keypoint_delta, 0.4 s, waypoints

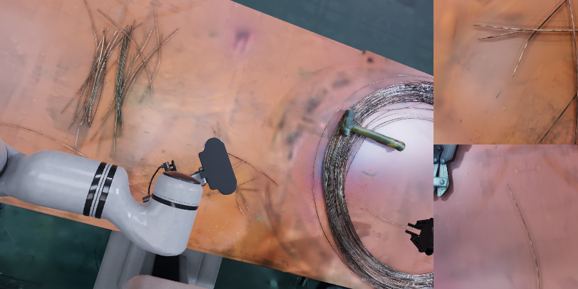R 626 626 -210, 13 99 0, -37 5 -93, 13. L -4 640 -65, 1 100 0, 33 -1 -94, 12. Camera 709, 15 99 3, 99 -15 0

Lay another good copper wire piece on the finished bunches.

R499500500503499505500500497 L528520471500500495502500505
